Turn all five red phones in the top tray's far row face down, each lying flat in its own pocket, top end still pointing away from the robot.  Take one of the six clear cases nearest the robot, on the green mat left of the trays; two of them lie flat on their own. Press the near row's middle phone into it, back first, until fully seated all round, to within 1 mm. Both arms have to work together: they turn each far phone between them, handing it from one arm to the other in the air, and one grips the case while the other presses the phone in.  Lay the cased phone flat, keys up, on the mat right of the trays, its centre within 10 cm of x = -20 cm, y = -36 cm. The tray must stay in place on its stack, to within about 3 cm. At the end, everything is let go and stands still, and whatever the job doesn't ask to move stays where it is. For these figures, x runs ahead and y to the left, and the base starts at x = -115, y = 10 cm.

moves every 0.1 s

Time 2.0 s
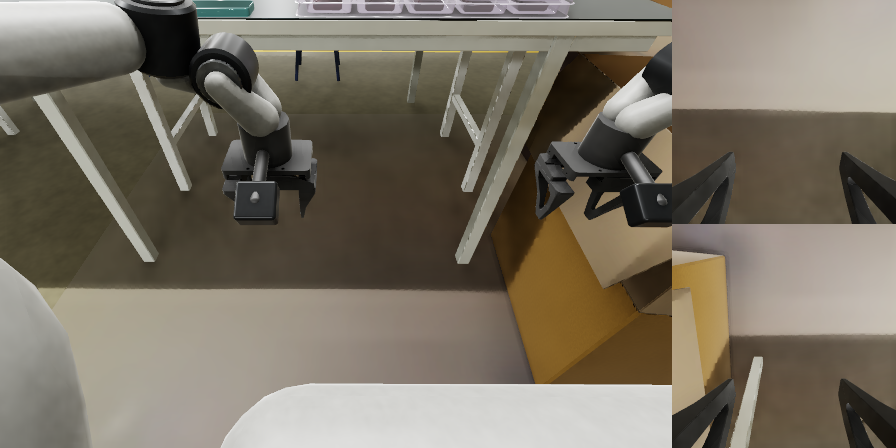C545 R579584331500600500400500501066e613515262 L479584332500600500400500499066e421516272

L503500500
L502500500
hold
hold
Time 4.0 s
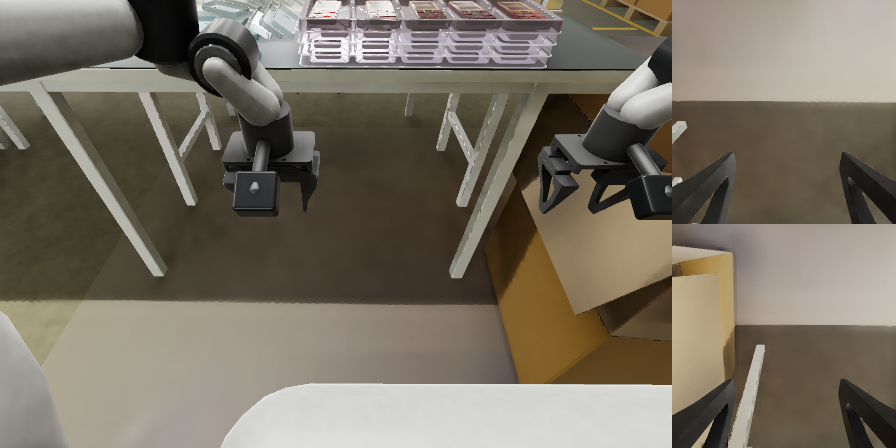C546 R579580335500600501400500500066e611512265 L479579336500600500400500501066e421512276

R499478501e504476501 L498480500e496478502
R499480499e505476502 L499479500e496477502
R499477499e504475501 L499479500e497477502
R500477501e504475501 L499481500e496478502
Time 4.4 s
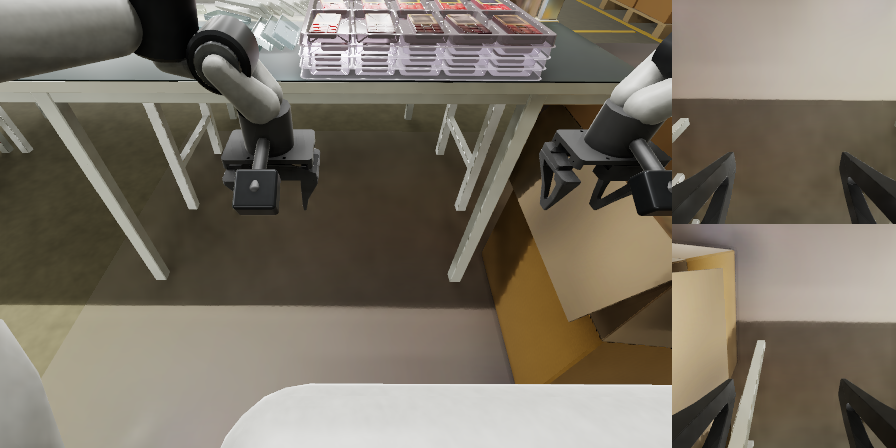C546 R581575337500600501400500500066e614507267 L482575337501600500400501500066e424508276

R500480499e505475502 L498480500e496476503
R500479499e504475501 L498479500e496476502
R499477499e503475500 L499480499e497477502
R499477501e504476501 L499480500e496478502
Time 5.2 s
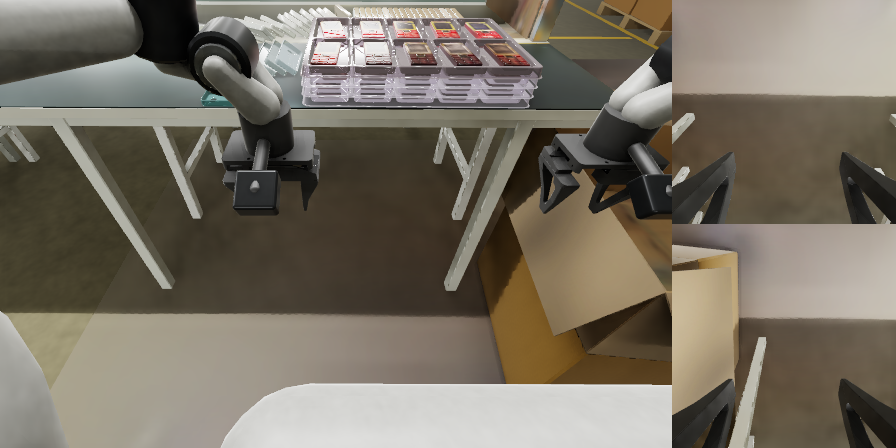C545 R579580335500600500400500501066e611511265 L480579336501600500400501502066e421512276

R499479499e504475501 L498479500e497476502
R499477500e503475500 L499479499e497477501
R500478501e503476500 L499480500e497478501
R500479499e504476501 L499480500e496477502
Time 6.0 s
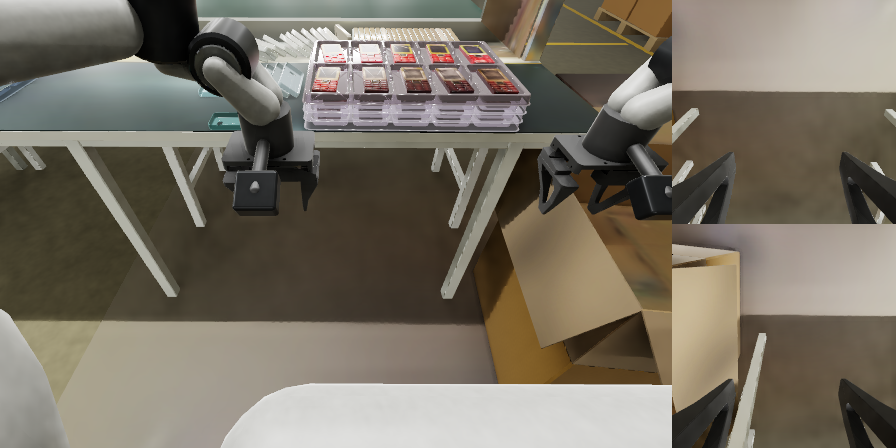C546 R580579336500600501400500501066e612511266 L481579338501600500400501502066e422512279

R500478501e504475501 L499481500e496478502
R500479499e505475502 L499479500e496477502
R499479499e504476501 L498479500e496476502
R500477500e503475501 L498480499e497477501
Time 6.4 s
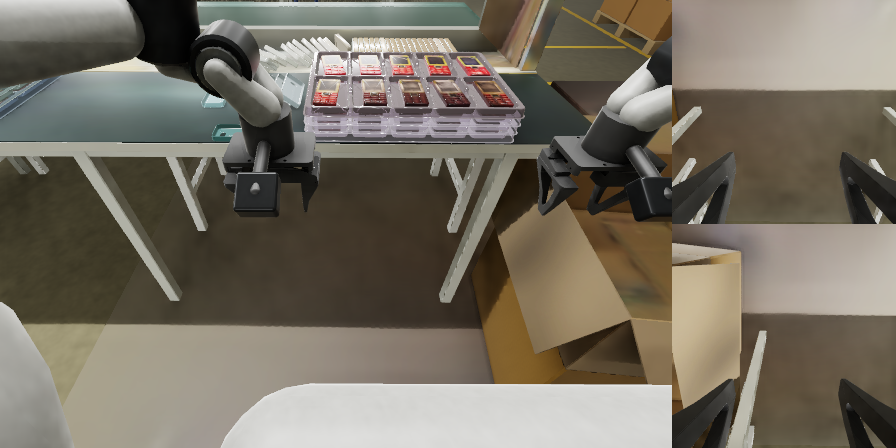C546 R581577335500600501400500500066e613509265 L482577336501600500400501502066e423510277

R500478501e503476501 L498481500e497478501
R500479500e504476501 L499480500e496477502
R499479500e503476501 L499479499e497477501
R500478501e504476501 L498481500e496478502
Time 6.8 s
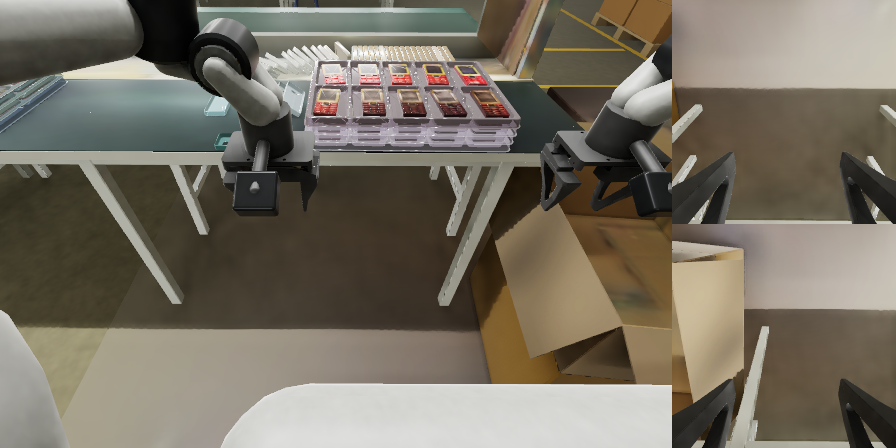C546 R577576335500600501400500500066e610508265 L478576335501600500400501501066e419509276

R499479499e504476501 L498479500e496476502
R499478499e503475501 L499479500e497476502
R500477501e504475501 L499480500e496478502
R499479500e505475502 L499479500e496477502
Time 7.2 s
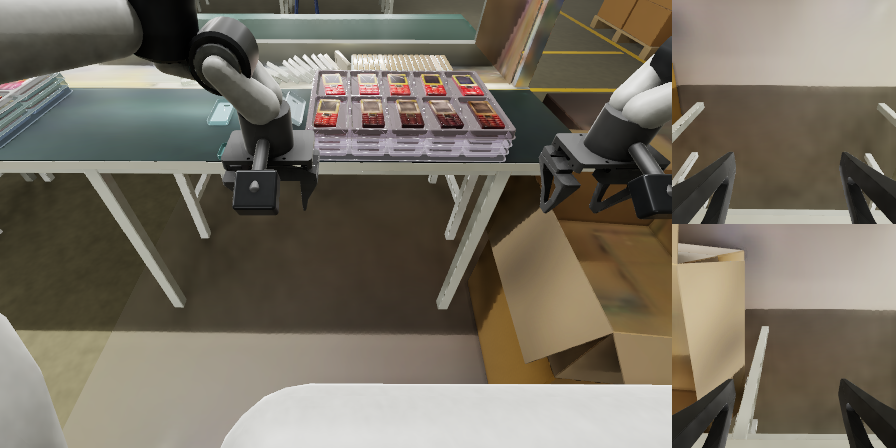C546 R582579334500600500400500501066e614511264 L482578336501600500400501502066e424512276

R499482499e504479501 L499482499e496480502
R500487500e503486500 L498491499e497487501
R501495500e503493500 L498497500e497494501
Re503496501 Le497497501
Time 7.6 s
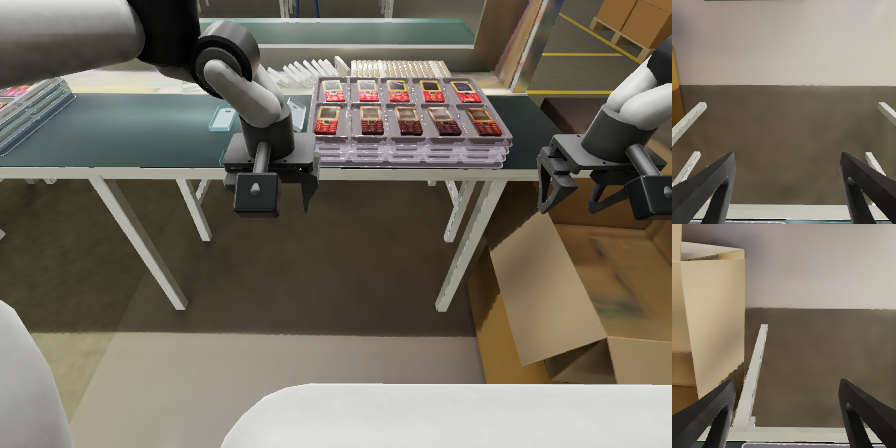C545 R576579333500600501400500499066e609511263 L477579333501600500400501501066e418512273

Re503496501 Le497497501
Re503496501 L498500500e497497501
L498500500
hold
hold
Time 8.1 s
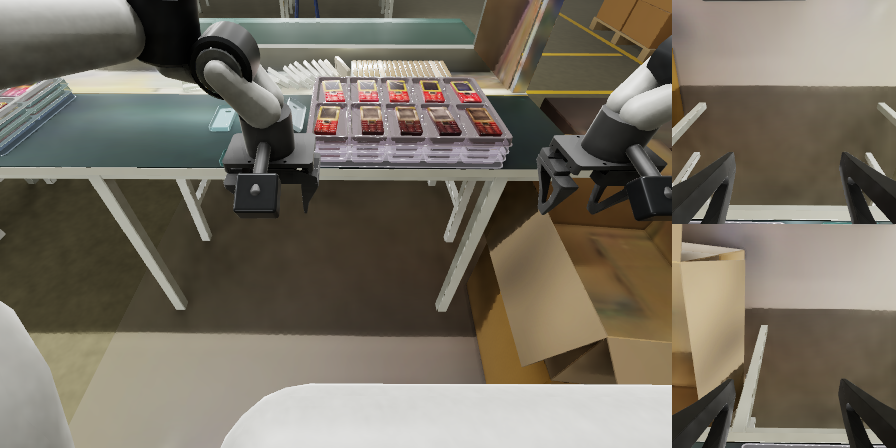C545 R576579333500600501400500499066e609511264 L477579333501600499400501501066e418512274

hold
B505500500
B510499500
B515499500
B518499500
B519499500
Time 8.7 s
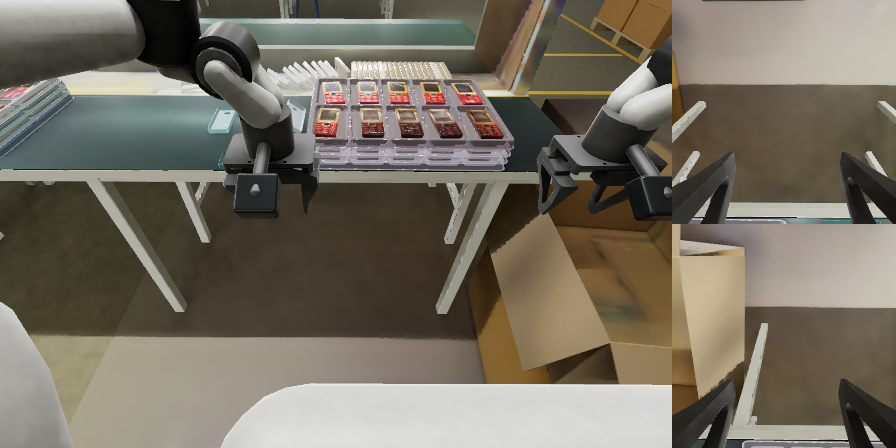C546 R581581335500600501400500501066e613513265 L482581336501600499400501502066e423514277

B519498500
B519498500
B519498500
B519498500
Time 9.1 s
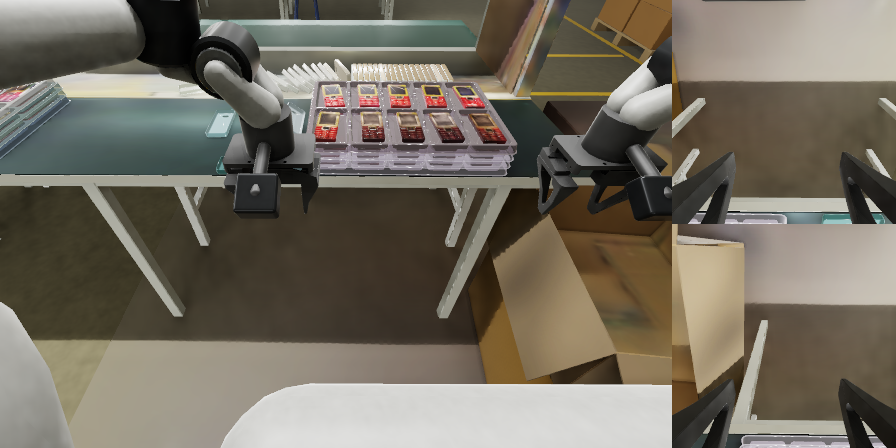C545 R580580335500600501400500501066e613511265 L482579337501600499400501502066e422512278

B519498500
B519498500
B519498500
B519498500
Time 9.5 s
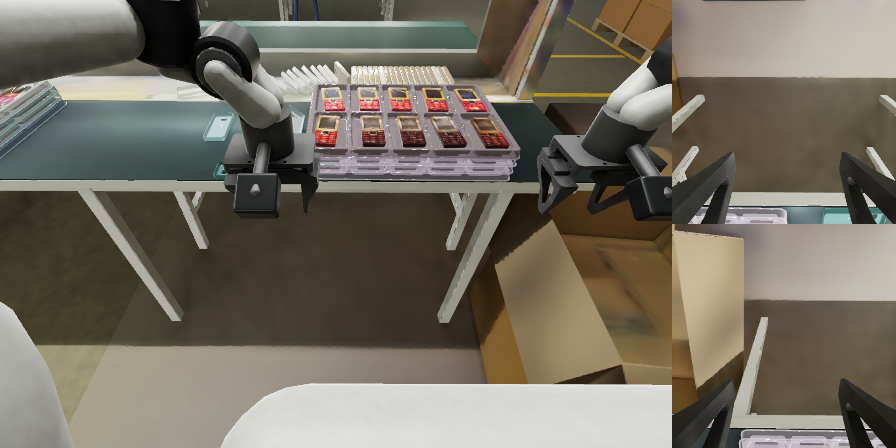C546 R580582334500600501400500499066e613514264 L481582333501600499400501500066e423515274

B519497500
B520497500
B520497500
B520498500
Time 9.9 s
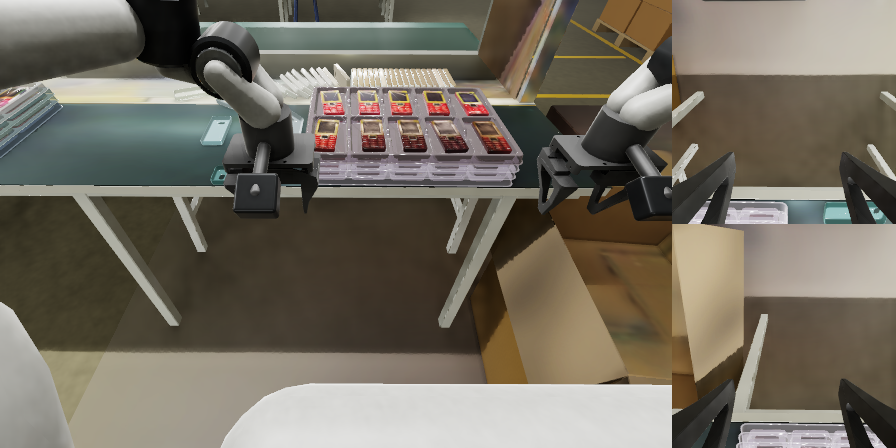C546 R579580334500600501400500500066e612512265 L481580335501600499400501501066e422513275

B519498500
B519498500
B519498500
B519498500
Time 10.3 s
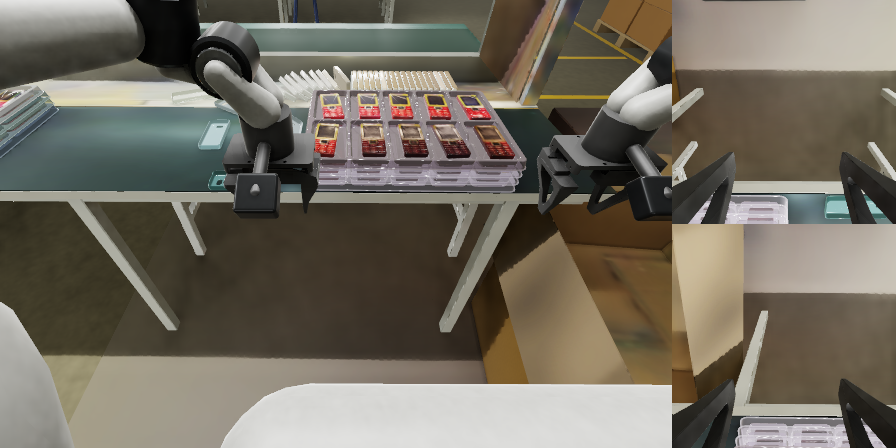C546 R580578335500600501400500499066e614510265 L481578334501600499400501500066e423511275

B519498500
B519497500
B519497500
B519497500
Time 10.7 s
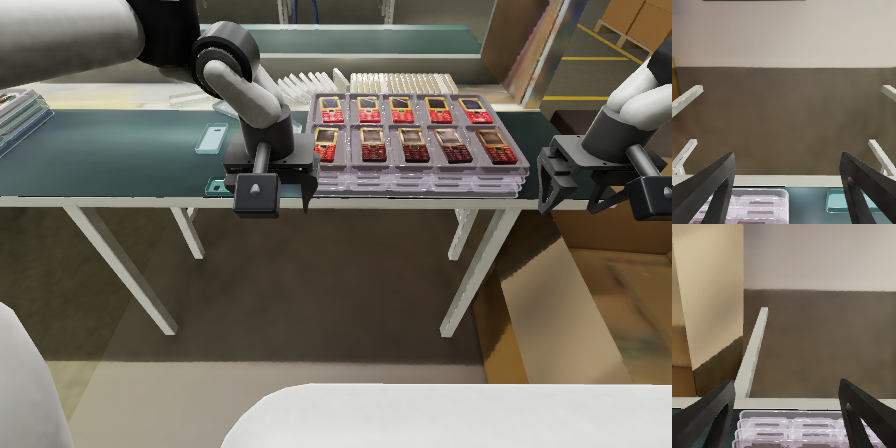C546 R581582335500600501400500501066e614513265 L483581336501600499400501502066e423514277

B520498500
B520498500
B520498500
B519498500
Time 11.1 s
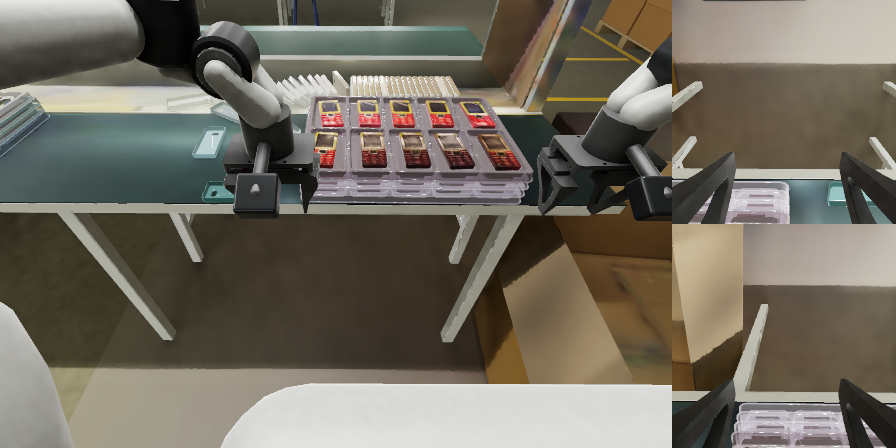C546 R580581335500600501400500499066e613513266 L481581335501600499400501501066e422514276

B519498500
B519498500
B519497500
B519497500
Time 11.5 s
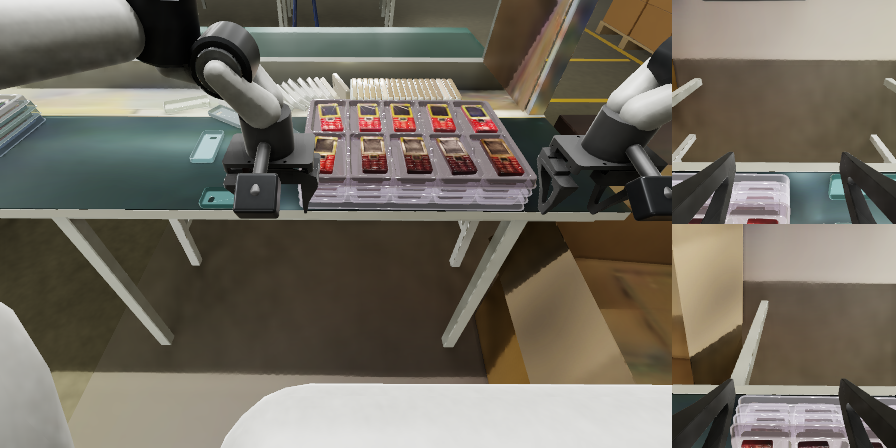C546 R579581336500600501400500500066e612513266 L480581336501600499400501501066e422514277

B519497500
B519498500
B519498500
B519498500
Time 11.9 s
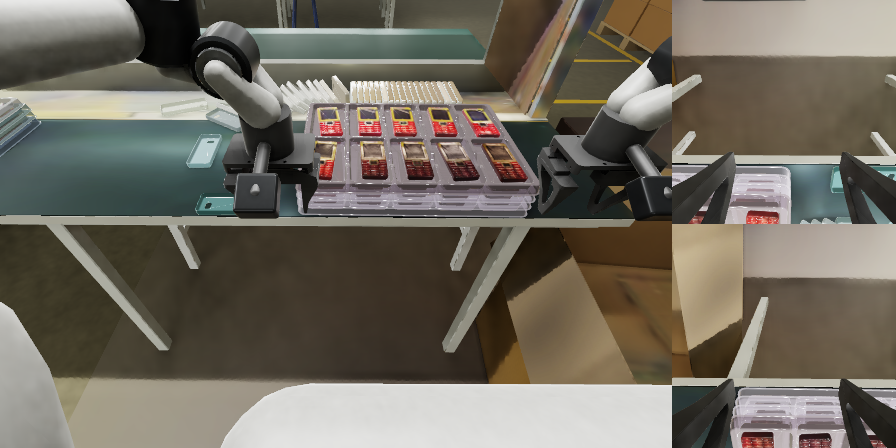C546 R578583336500600501400500499066e612515267 L480583336501600499400501501066e421516277

B519498500
B520498500
B520498500
B520497500
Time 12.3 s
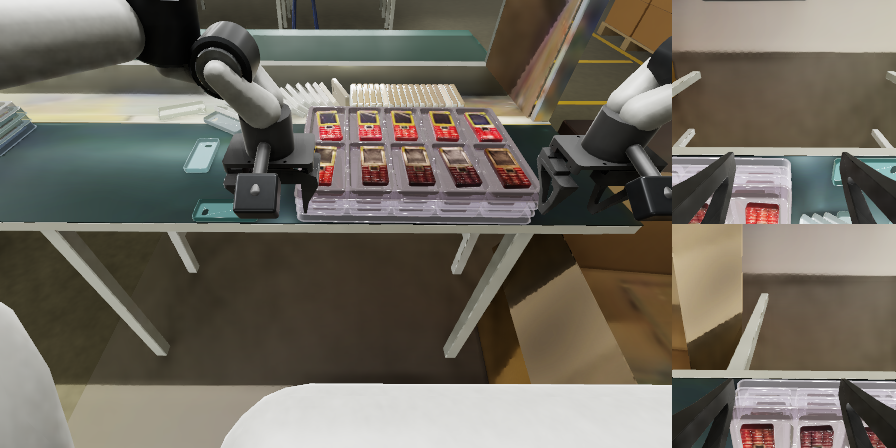C546 R579584335500600501400500500066e612516265 L480584336501600499400501502066e421517277

B519497500
B519497500
B519498500
B519498500
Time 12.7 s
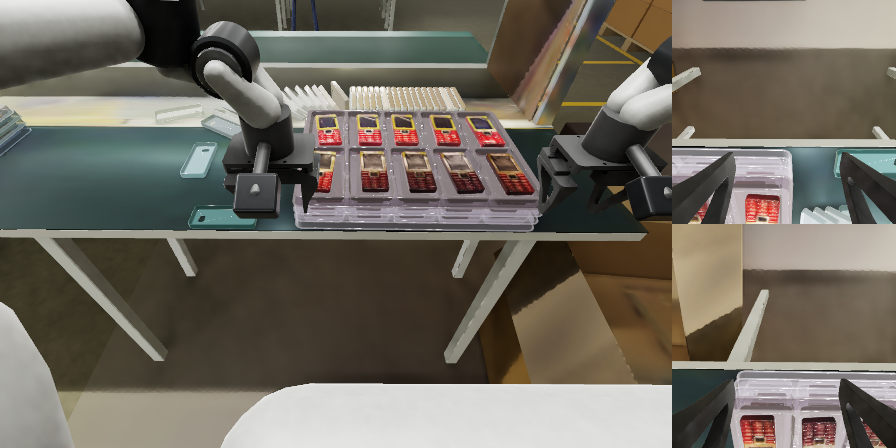C546 R581577336500600501400500499066e614509267 L482577335501600499400501500066e424510275

B519498500
B519498500
B519498500
B519498500
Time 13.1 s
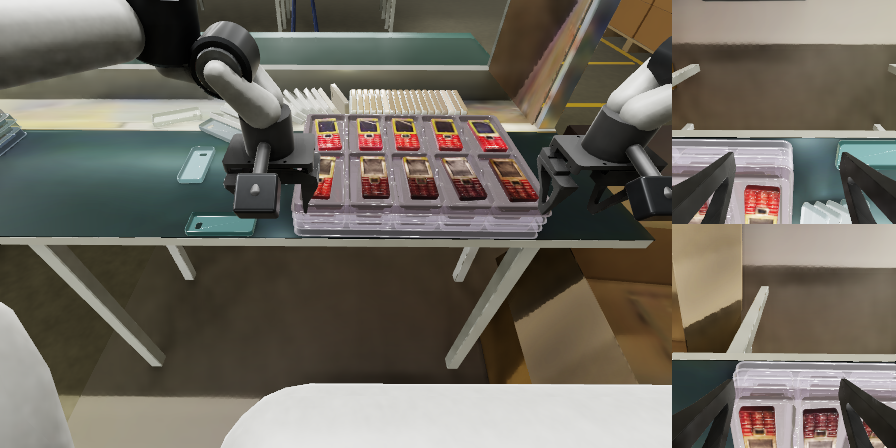C546 R580580334500600501400500500066e613512265 L481580334501600499400501501066e422513275

B519497500
B519497500
B520497500
B520498500
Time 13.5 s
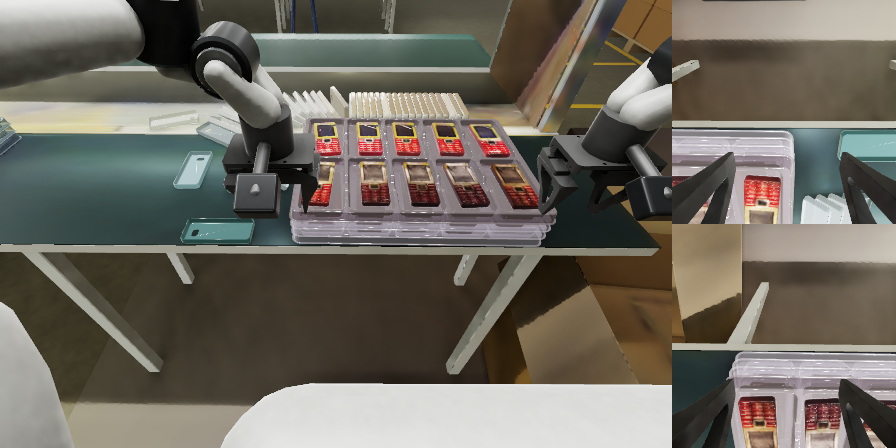C546 R583581333500600501400500500066e616512263 L484580333501600499400501501066e426513274

B520498500
B519498500
B519498500
B519498500
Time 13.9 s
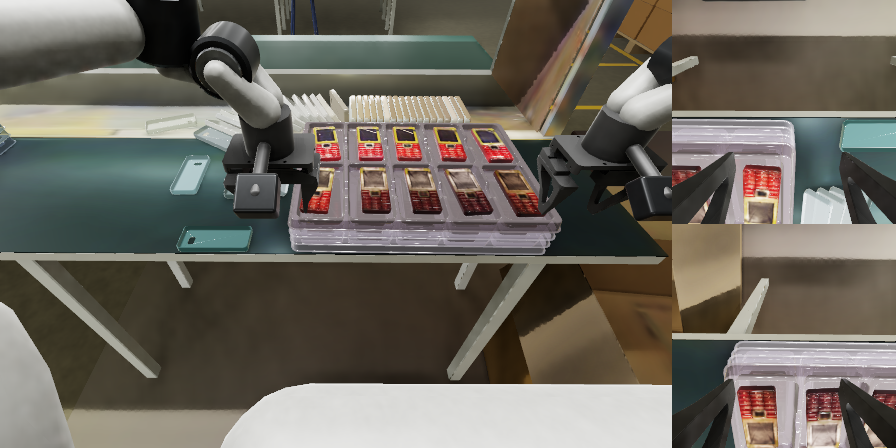C546 R578581333500600501400500499066e611513263 L479581333501600499400501501066e420514273

B519497500
B519497500
B519497500
B519498500
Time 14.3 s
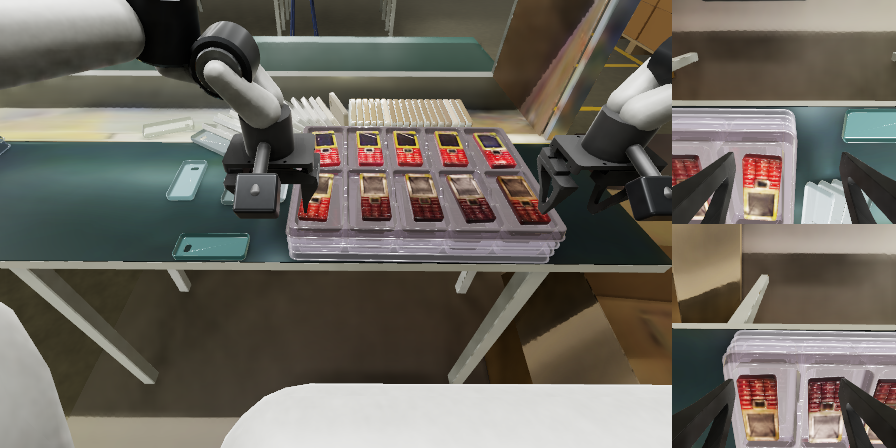C546 R583582334500600501400500500066e615514264 L484582335501600499400501501066e425515275

B519498500
B519498500
B520498500
B520498500
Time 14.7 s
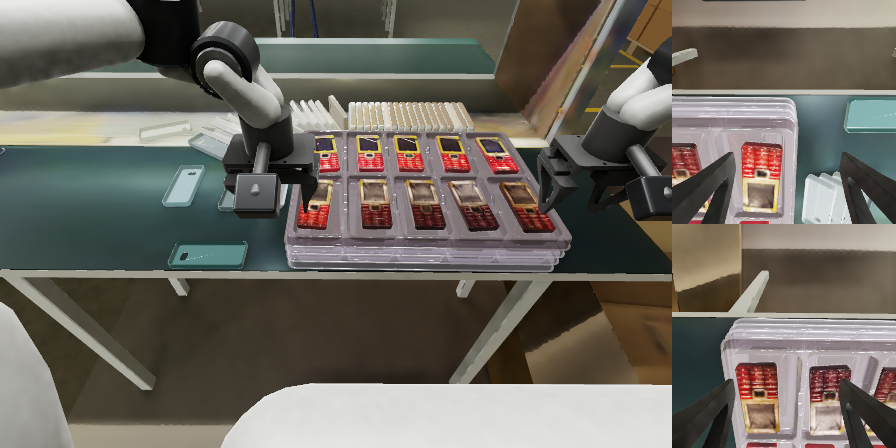C546 R580580334500600501400500500066e613511264 L481579335501600499400501502066e422512276

B520498500
B519497500
B519497500
B519497500
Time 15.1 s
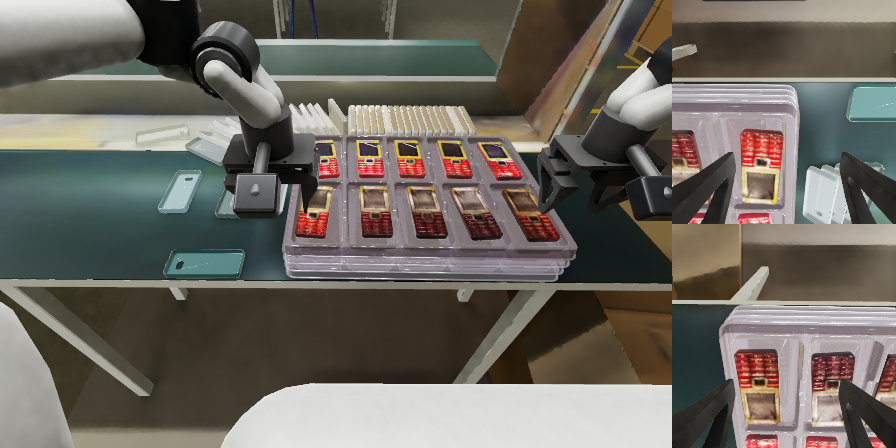C546 R575581334500600501400500500066e608513265 L476581335501600499400501501066e417514276

B519498500
B519498500
B519498500
B519498500
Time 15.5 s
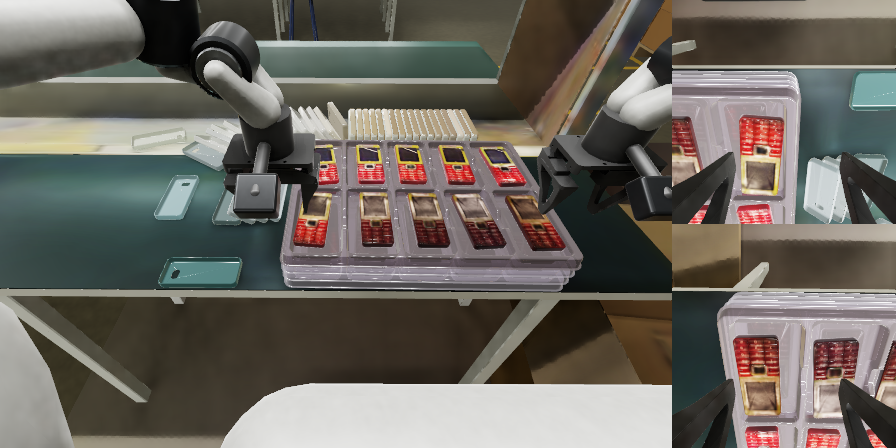C546 R577578337500600501400500500066e610510267 L479578337501600499400501501066e420511277

B519498500
B519498500
B519497500
B519497500
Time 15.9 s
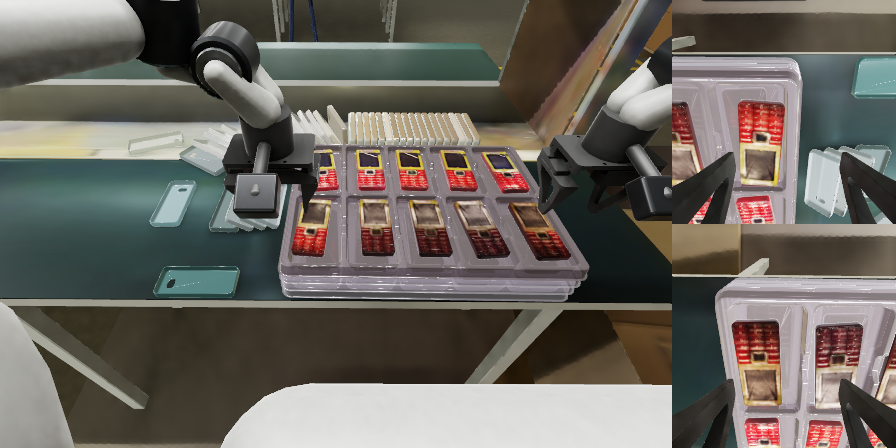C546 R581585337500600501400500497066e615517268 L482585334501600499400501499066e425518274

B520497500
B520498500
B520498500
B519498500
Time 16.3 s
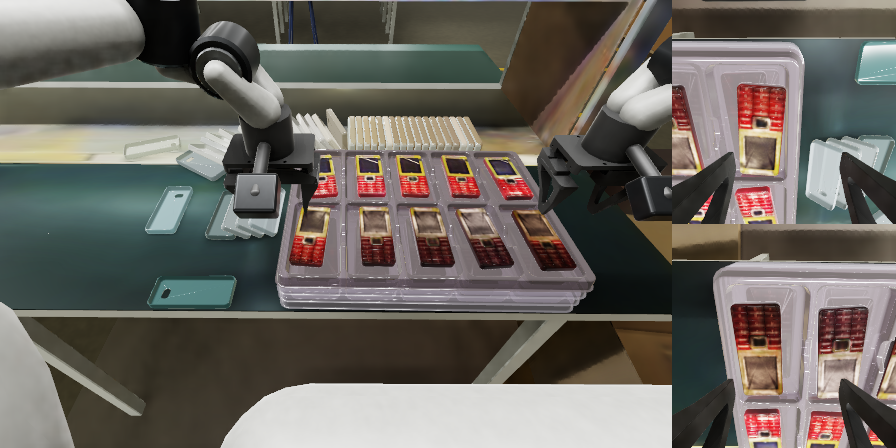C545 R582581335500600501400500500066e615513265 L483581335501600499400501501066e424514276

B519498500
B519498500
B519498500
B519497500
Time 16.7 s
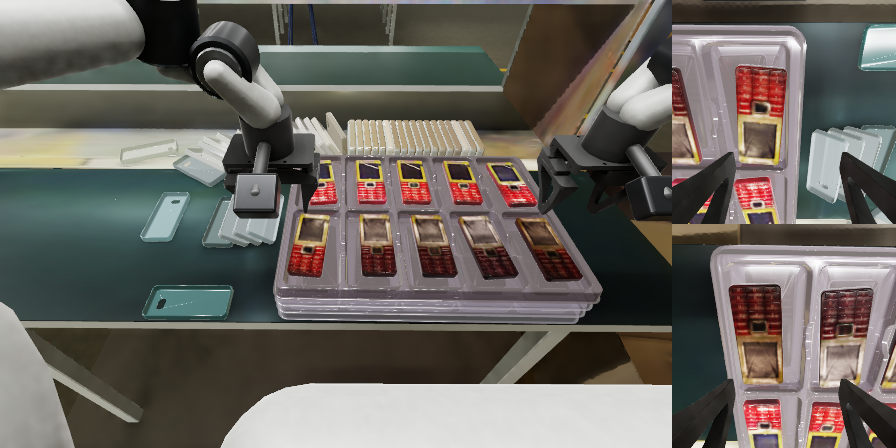C545 R580580333500600501400500500066e612511264 L481579334501600499400501502066e422512275

B519497500
B519497500
B519498500
B519498500
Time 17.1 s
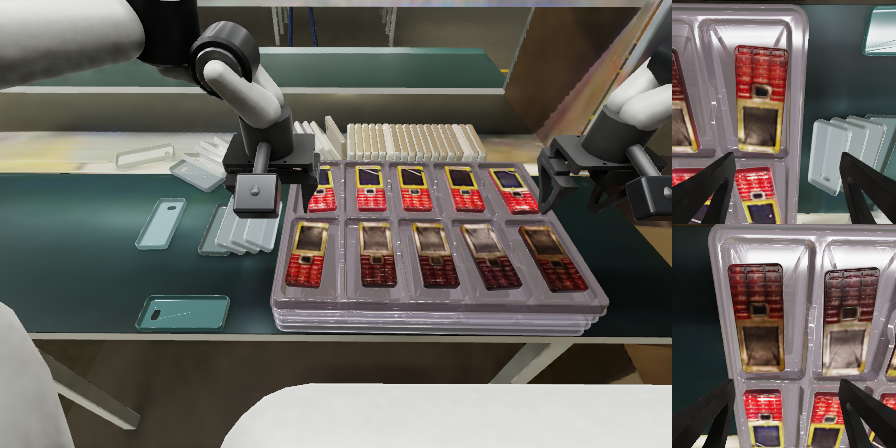C546 R579580336500600500400500499066e613512267 L480580336501600499400501501066e422513277

B519498500
B520498500
B520498500
B520498500
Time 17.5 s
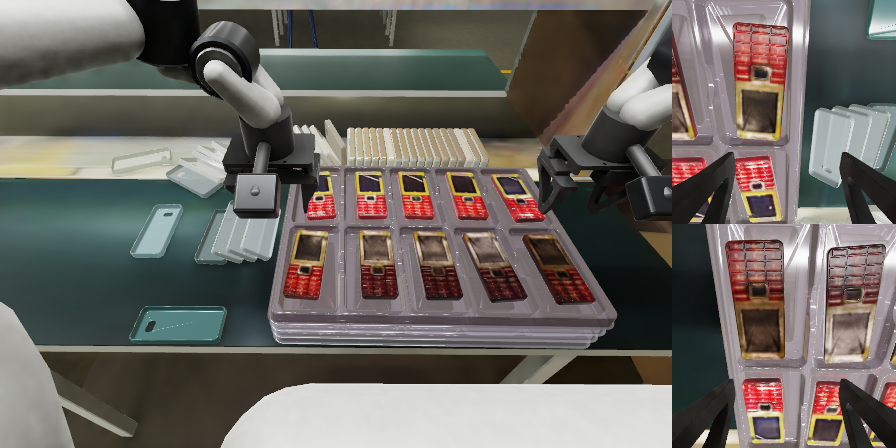C546 R580580337500600500400500499066e614512268 L482580336501600499400501500066e423513277

B519497500
B519497500
B519497500
B519498500
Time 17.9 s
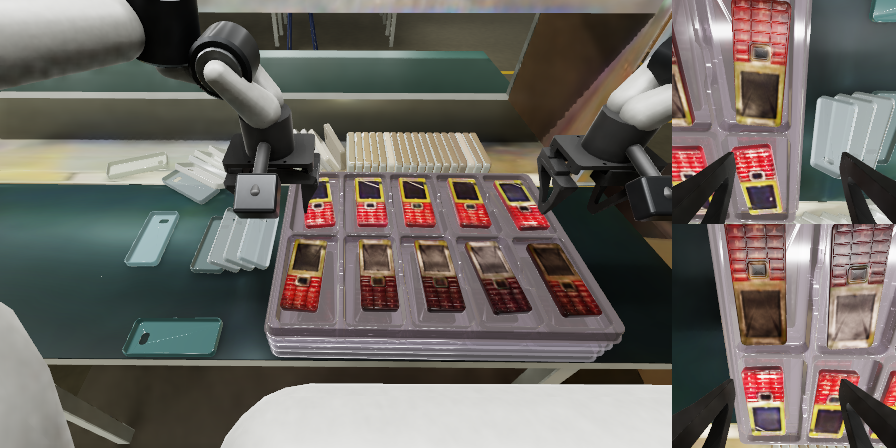C546 R582579338500600500400500500066e614511268 L483579338501600499400501502066e424512280

B519498500
B519498500
B519498500
B519498500
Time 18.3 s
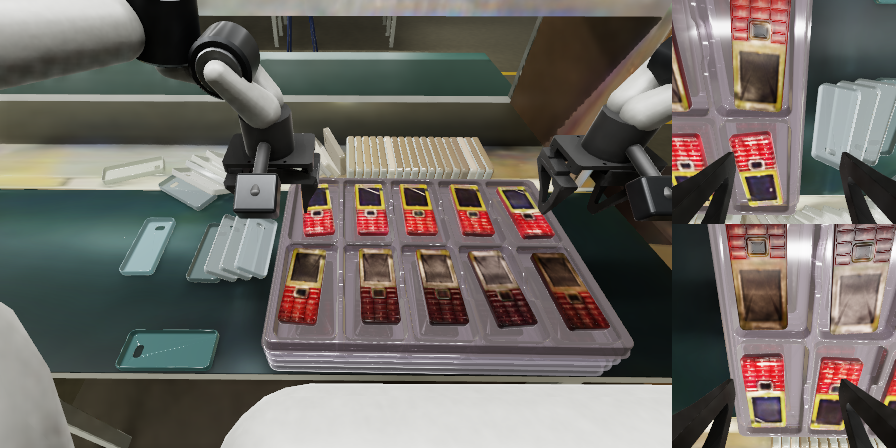C546 R580582334500600500400500501066e612514264 L481582335501600499400501502066e422515277

B519498500
B519498500
B519497500
B519497500
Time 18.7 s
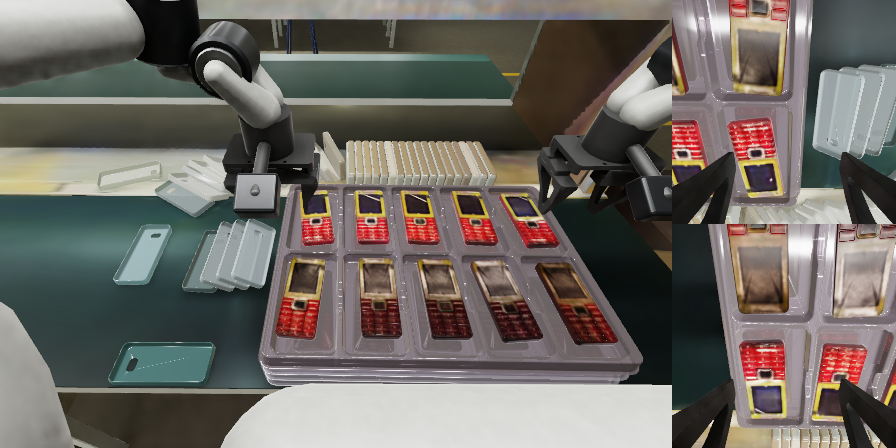C546 R579583335500600500400500500066e612514265 L481582335501600499400501501066e422515276

B520497500
B520498500
B520498500
B519498500
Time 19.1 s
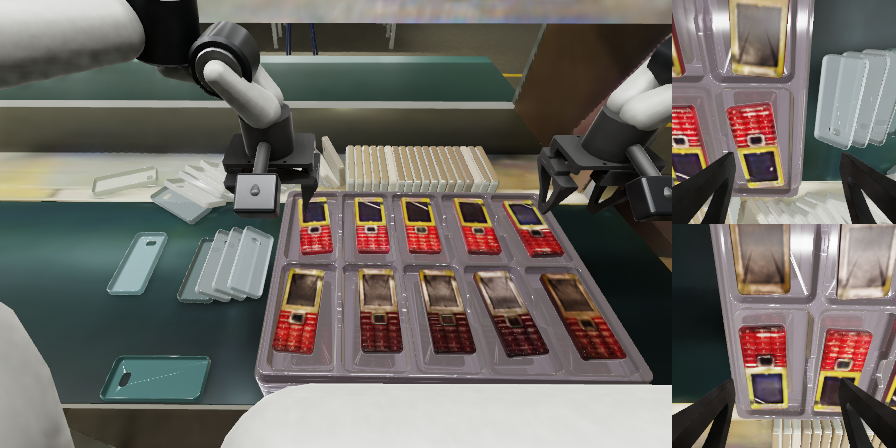C546 R579581336500600500400500500066e612512266 L480580336501600499400501501066e422513277

B519498500
B519497500
B519497500
B519497500
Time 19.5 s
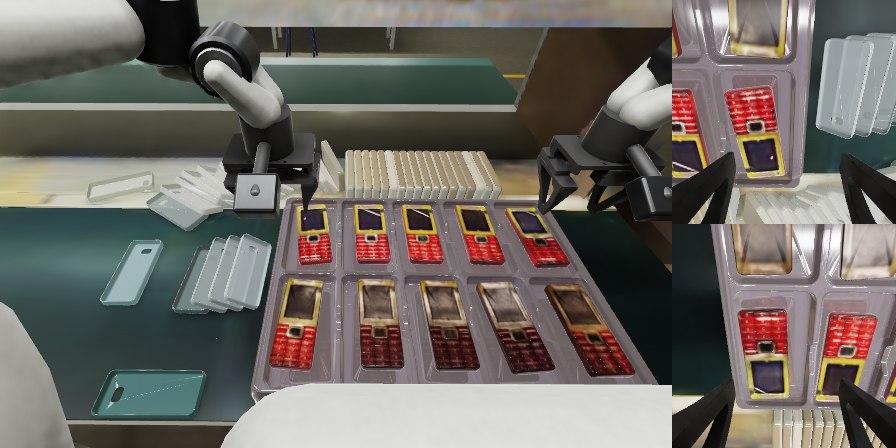C546 R580585334500600500400500499066e613517264 L481585334501600499400501501066e422518274

B514498500
B509499500
B505499500
hold
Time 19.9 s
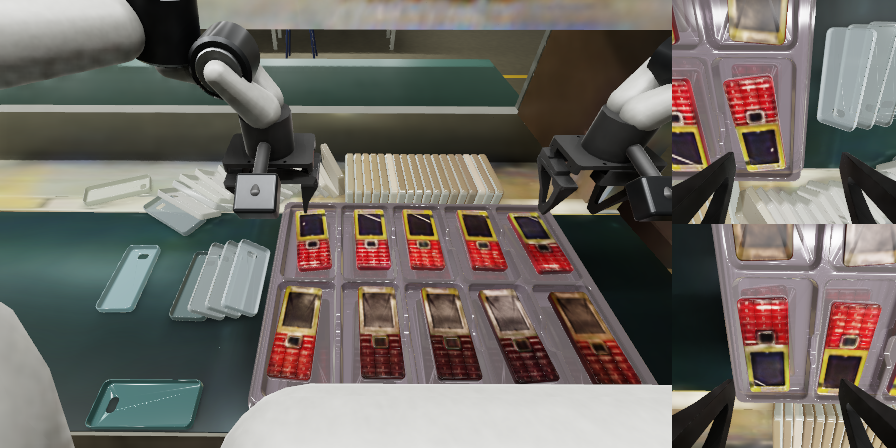C546 R580579338500600500400500499066e613511268 L482579338501600499400501501066e423512278

hold
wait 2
R493500501 L497500500500499499500
R485501502 L495500501501498498500
R466503503500499500500 L489501502501495496500
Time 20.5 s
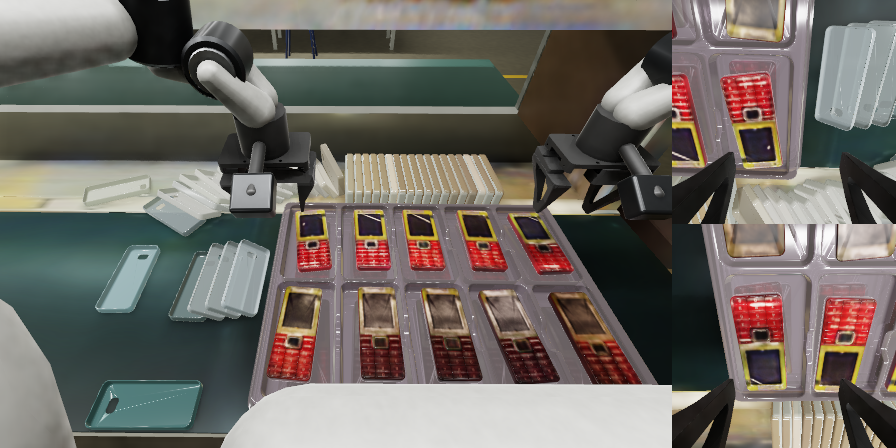C546 R577580339500600501400500502066e613512270 L480579338503600500400503498066e422512276

R452505504500497500500 L484503502501493494500
R434507505499495500500 L477504503502491492500
R426508507499496499500 L473506503502490491500
R413510506500495500500 L470506503502488490500
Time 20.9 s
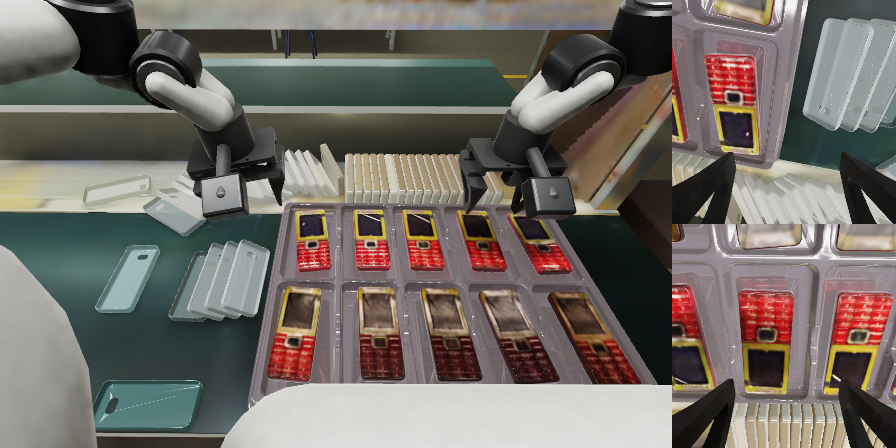C546 R552583342500600501400500499066e607515281 L471580340514599505402515485066e419511269

R409510506500494500500 L468506503503487489500
R408511506499494500500 L466506503503487489500
R409511506499494500500 L466506504502487489500
R417511505499495500500e444510540 L469506504502488489500
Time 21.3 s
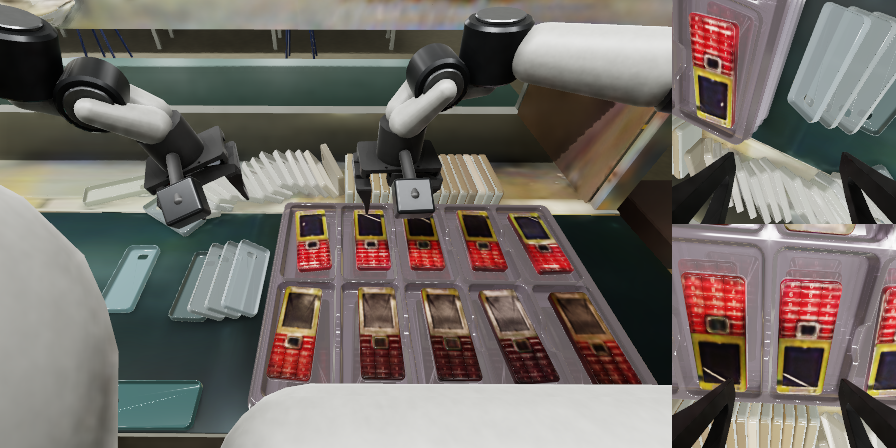C546 R516588345500600500400500493066e591523300 L459582342529595513410532469066e416510261

R422511504500495500500e441505533 L471506502502489490500
R435506505501497500500 L477505501501492492500
R444503504501497501500 L480505501501493494500
R465507501 L488503501501496496500
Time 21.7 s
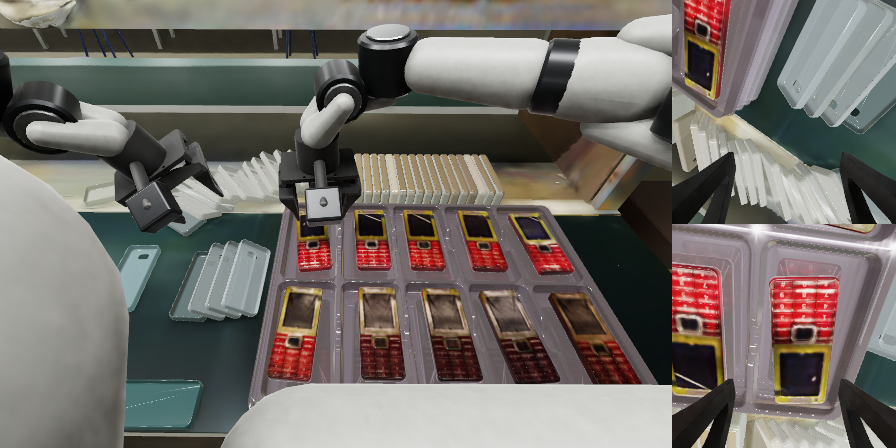C546 R492591347500600500401500489067e572525309 L451583343537591519418542460066e415510258

R481510501e479497504 L492502500500497498500
R493514501e487494501 L496501500
R497514501
R497509499
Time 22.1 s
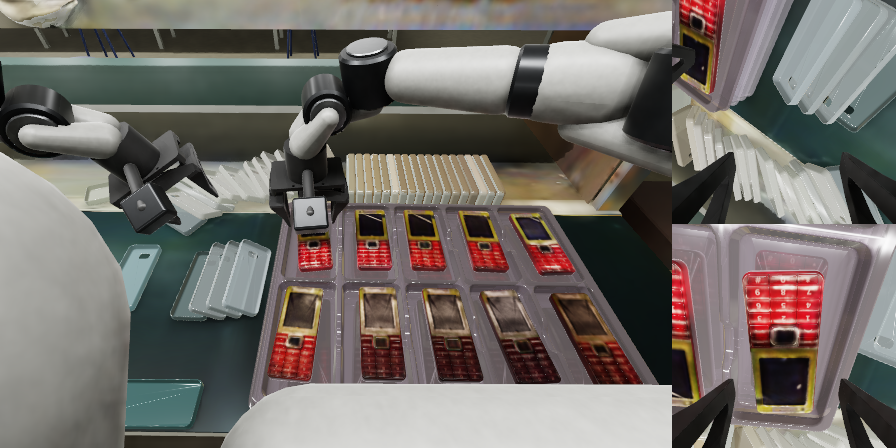C546 R490596348500600500401500489067e568525310 L450583343537591520419542459066e415510257

R498507498
R499505499
R498503499
R498502499
